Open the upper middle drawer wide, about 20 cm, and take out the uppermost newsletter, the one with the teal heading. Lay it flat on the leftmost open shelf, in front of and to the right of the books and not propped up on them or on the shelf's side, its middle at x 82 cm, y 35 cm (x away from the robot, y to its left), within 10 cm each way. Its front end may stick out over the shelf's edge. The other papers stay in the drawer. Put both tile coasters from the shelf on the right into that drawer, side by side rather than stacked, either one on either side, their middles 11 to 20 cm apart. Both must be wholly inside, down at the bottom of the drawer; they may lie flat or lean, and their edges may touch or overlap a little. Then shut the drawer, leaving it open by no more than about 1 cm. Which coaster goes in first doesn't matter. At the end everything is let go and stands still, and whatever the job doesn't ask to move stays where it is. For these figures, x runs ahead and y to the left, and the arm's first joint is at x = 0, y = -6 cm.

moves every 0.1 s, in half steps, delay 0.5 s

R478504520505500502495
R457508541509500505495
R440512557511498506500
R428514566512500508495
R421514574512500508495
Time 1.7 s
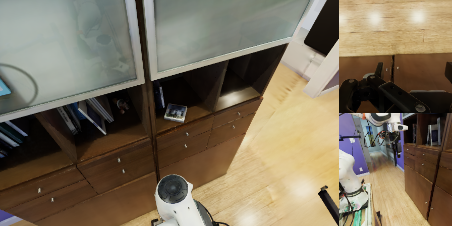C548 R505692285501600500408501461087e551608175

R421510574512502508500
R419510574513502510495
R419510574513502510495
R423508573513502510500
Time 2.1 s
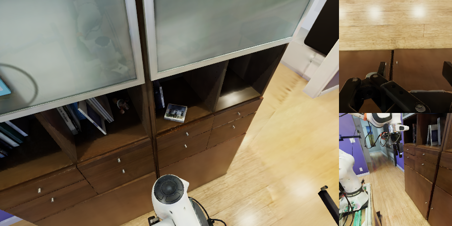C548 R501693289499600505408501460081e550607178

R421508574513502510494
R420508576513502510494
R421508574513502510500
R421510575513500510495
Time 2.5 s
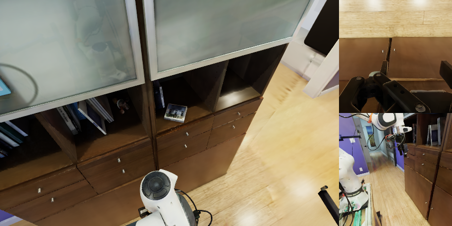C548 R491695299496599512409502459073e546605186

R420510578515500509495
R424510576514500507500
R425510578514502507495
R424510581516502506495
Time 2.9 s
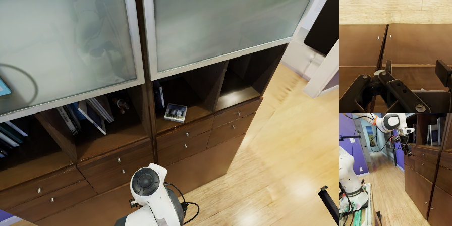C548 R481697308492598519409501459065e542604194

R428510579516500506500
R426510580516500506495
R426510580516500506495
R429508577516500506500
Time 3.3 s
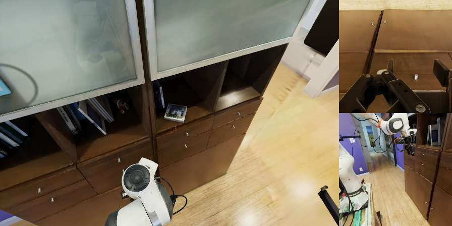C548 R470699318487596525409499458059e537603203

R446506561511500504500
R451504554511502504495
R458500549511502504495
R461498545511502504500
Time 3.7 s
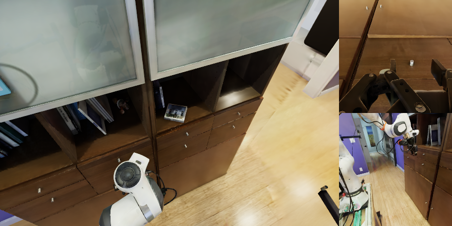C548 R460701327484593532410499457052e532605212

R465498539508500503500
R469498535508500503500
R472498532507500501500
R475498528507502501500
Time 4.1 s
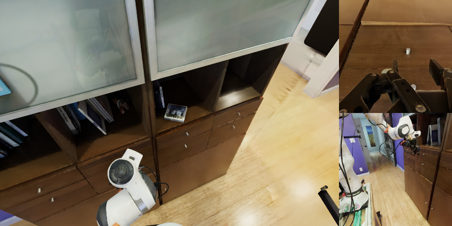C548 R452703335482591536410499457047e528607220

R477498527505502502500
R477498527506502504500
R481496526505500502500
R485496522505500502500
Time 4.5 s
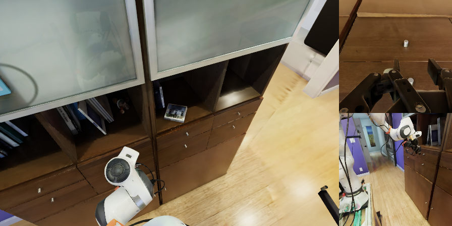C548 R448703339480590539410499457045e526608224

R487494516
R490494513
R492494512
R494494511
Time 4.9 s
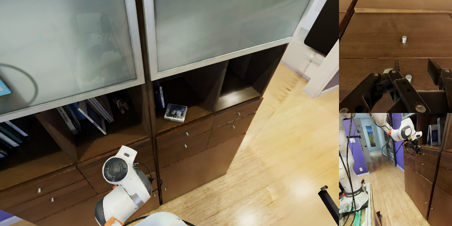C548 R446704341480589540410499457045e525609226

R494494511
R496496511
R497498508
R498500505
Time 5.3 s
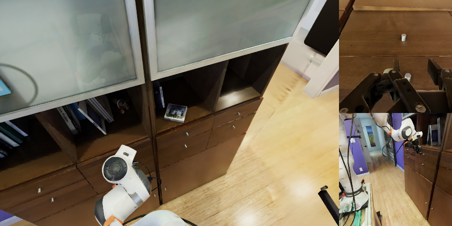C548 R445704342479589540410499456045e525610227

hold
hold
hold
hold
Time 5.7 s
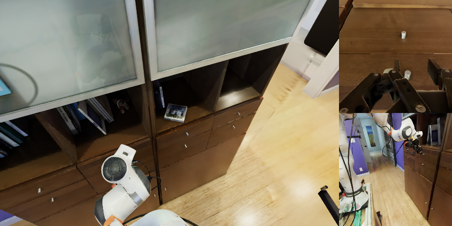C548 R444703343479588542410499457045e524610227

R495508513500500500494
R488516527500500500494
R486520532
R485522535500500500495
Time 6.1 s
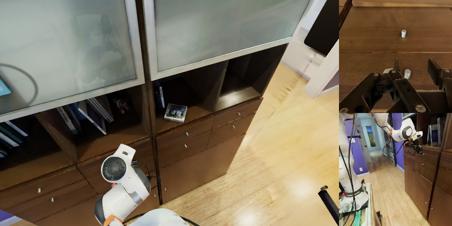C548 R444704344479588542410499457045e524610228

R484520533500500500495
R485516531
R487512525
R491508519
R492506517
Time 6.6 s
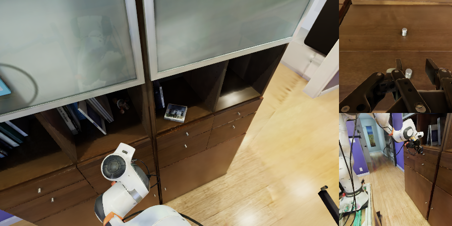C548 R443705346479588542410499457038e523611230

R492504517
R491504519
R492504517
R495504513
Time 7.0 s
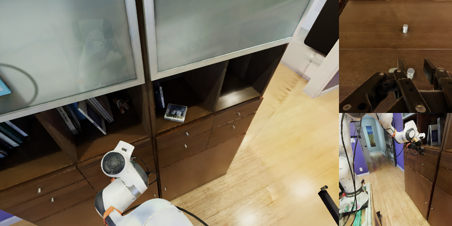C548 R441708350479588542410499457034e521614235

R497502508
hold
hold
hold
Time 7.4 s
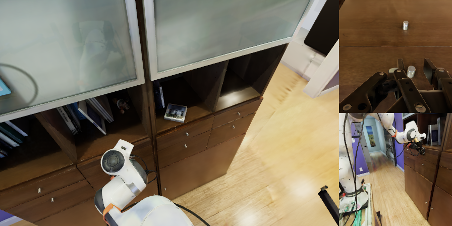C548 R440709352479588542410499457034e520615236

hold
hold
R504500498499500498466
R502500499499500498466
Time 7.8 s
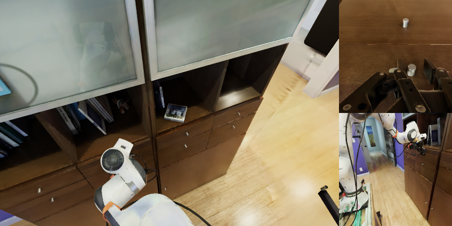C548 R439709354478588542410499457034e519616238

R501500497499500498469
R501500497499500498479
R498500496499500498488
R498500496499500498488
R498500496499500498488
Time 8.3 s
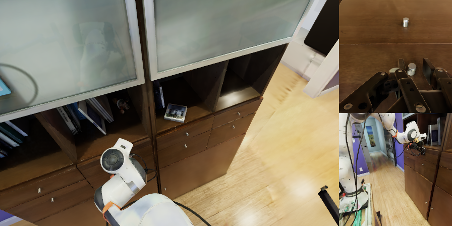C548 R439709354479588542410499457026e519616238

R498500496
R498500496
R498500496
R498500496
R504500483
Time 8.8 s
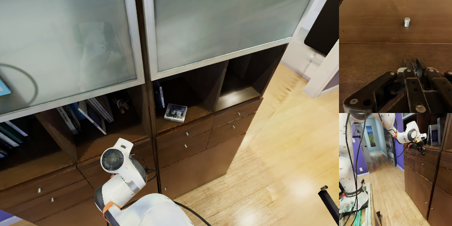C548 R439709354479588543410500457012e519616238

R511500469
R523500442
R537500414
R541500404
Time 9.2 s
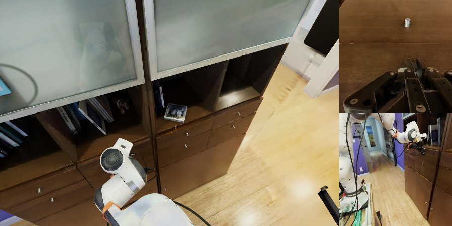C548 R440709354480588542410500457012e519615237

R547500392
R549500387
R549500387502500506490
R550500385502500506490
R550500385502500506490
R549500387502500506490
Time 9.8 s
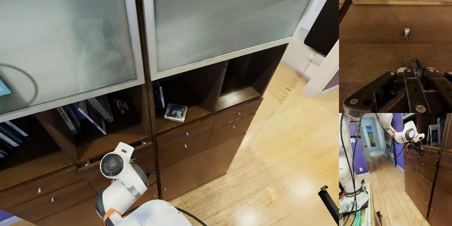C548 R443709347481589542410501457012e522613233

R550500385503500507490
R550500385503500507490
R549500387503500507490
R544500396503500507490
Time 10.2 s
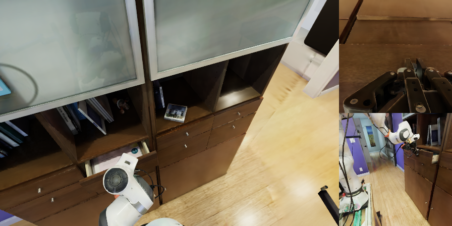C548 R449709335482589541410501457012e527608223

R539500409503500507490
R532500423503500507490
R527498436503500507490
R519498453503500507490
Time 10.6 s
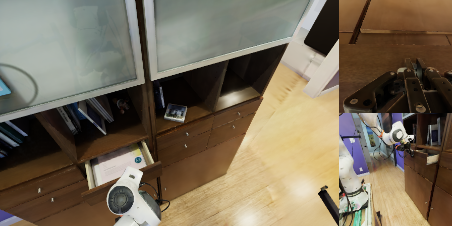C548 R455709321482589541410502457012e532605212

R516498461503500507490
R513498464501500508490
R512498467501500508490
R512498467501500508490
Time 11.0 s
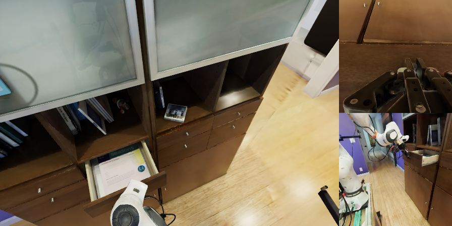C548 R460709310483589541410502457012e537603202

R512498467501500508490
R512498467501500508490
R510498472501500508490
R508498477501500508490
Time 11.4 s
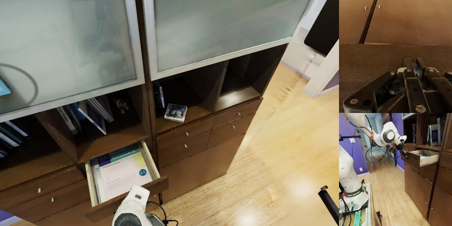C548 R462709306483589541410502457012e540603197

R505498481501500508490
R503498486501500508490
R502498488503498507490
R499498494502498506490
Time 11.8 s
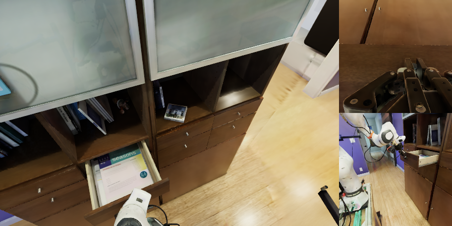C548 R464709303483589541410502457012e541603195

R497498497
R496498502
R495498504
R495498504
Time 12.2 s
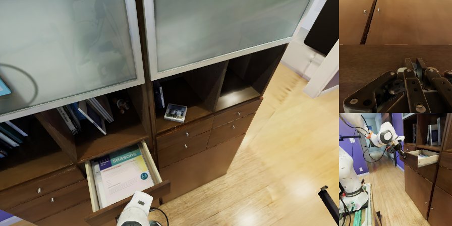C548 R464709301481589541409500458012e543604193

R495498504
R495498504
R495498504
R495498504502498499523
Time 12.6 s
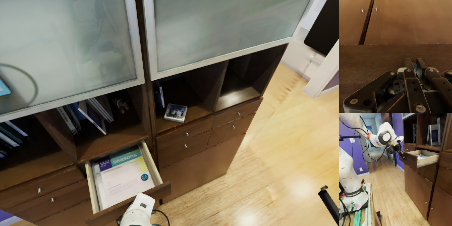C548 R465709300479588542409499458012e543604191

R495498504502498499523
R495498504502498499523
R504504505499502498514
R511506506497504497505
R514506507
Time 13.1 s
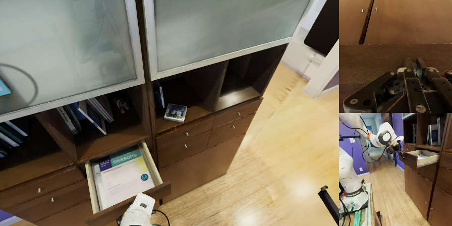C548 R465709300479588542409499458012e543604191

R511506506
R511506504
R508504503
R505502502
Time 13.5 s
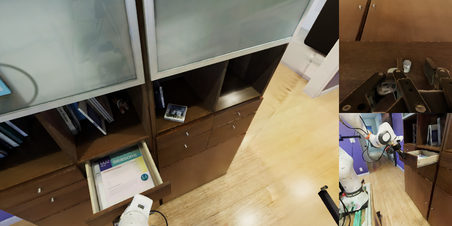C548 R463708300478587543410499456035e543604191

hold
hold
R506474484
R513450470
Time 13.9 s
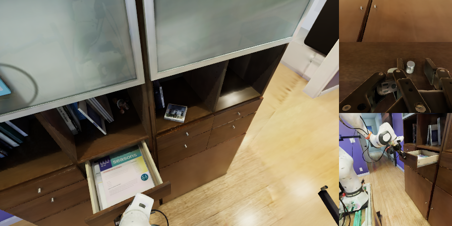C548 R464709301478588543410499457035e543604192

R515418469499500492500
R516392471496502486500
R512372493492502475500
R507364512488504466500
